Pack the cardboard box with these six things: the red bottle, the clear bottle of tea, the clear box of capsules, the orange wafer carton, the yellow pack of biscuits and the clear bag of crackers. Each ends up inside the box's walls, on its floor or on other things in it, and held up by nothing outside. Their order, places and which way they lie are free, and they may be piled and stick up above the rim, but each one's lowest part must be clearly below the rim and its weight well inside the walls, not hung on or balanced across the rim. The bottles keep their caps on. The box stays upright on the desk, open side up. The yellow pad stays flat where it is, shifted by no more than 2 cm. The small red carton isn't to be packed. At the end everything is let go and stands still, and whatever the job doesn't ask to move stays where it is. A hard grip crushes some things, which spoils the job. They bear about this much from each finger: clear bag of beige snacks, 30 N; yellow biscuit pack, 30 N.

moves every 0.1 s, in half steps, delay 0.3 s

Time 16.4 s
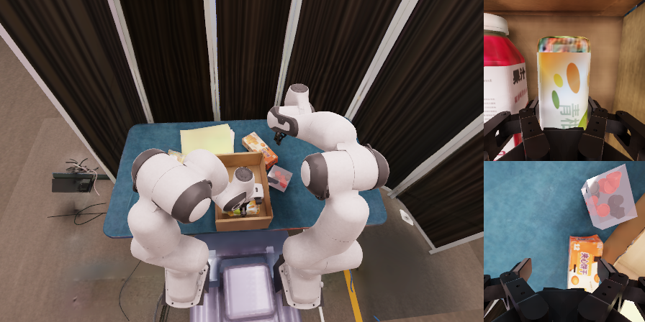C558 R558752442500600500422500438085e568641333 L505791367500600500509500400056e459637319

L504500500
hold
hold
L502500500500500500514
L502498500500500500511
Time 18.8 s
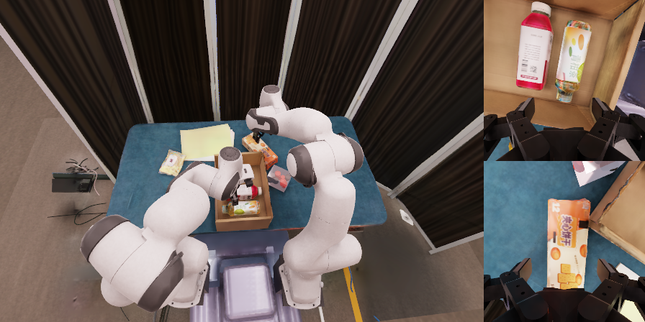C558 R532769454500600499422500438085e561652350 L487755369500600500535500406076e447638272

R498538504 L379492512500456500500
R500518504 L395498509500462500500
R500506504 L407500508500468500500
L433500505500476500500
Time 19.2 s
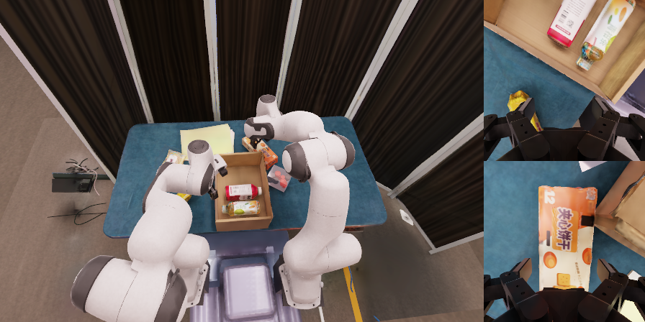C558 R531780455500600500422500438085e560658356 L461751370500600500565500424076e449643261

L443500506500480502500
L474502504500490500500
L492502503
L504500502
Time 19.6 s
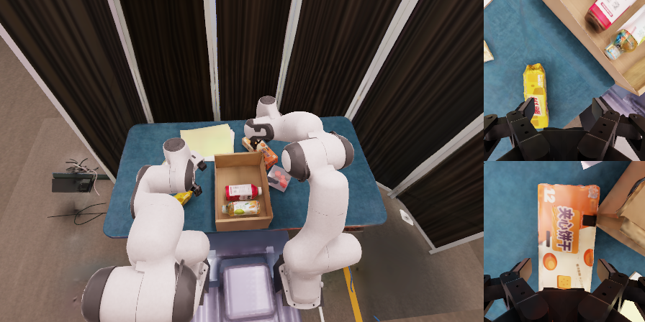C558 R531781455500600500422500438085e559658357 L445751371500600500579500439076e454643260

hold
hold
hold
hold
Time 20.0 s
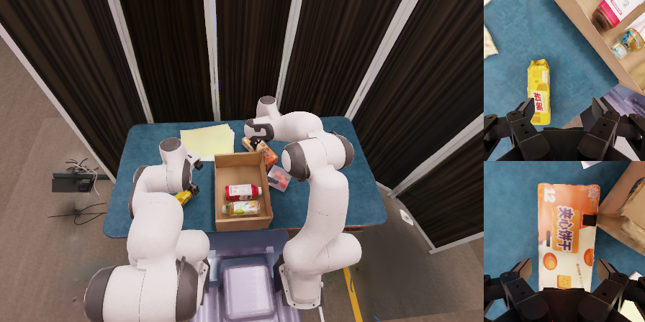C558 R531781455500600500422500438085e558658356 L444751372500600500580500440076e455643261

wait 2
R494512496505502492500
R491522491511502485500
R489530489513502485500
R494528494509502491500
R510518503
R508514505
R504508504
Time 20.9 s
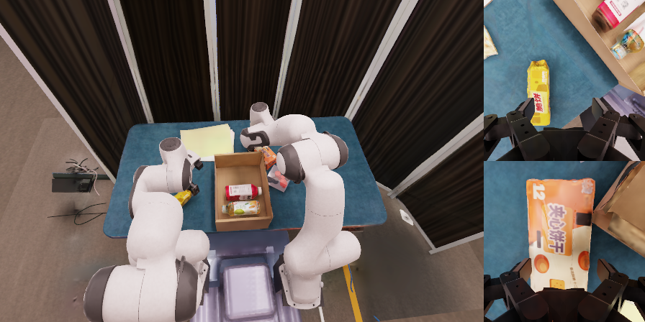C558 R529786453509599507421511439085e555659356 L444751372500600500580500440076e455643261

R506504506
R508500507
R508502505498498504500
R506502504496498506500
